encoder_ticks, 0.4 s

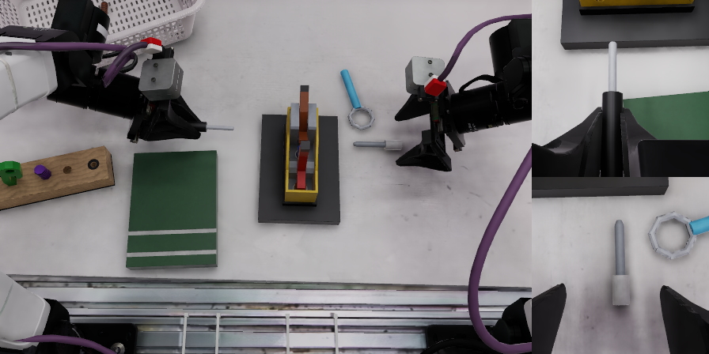R joints 0 102 58 -41 -56 -83, 308 -185 49, 5 82 -57, 100 -6 0, 73. L joints -7 102 64 -43 64 80, 306 128 89, -5 -90 -43, -100 5 1, 14. Camera -3 17 690, 36 1 -93, 1 -100 -1
2046,3206,2713,1580,1414,1105,73,1972,3207,2772,1556,2777,2958,14

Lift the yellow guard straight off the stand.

2161,2983,2669,1697,1564,1557,74,1972,3207,2772,1556,2777,2958,0
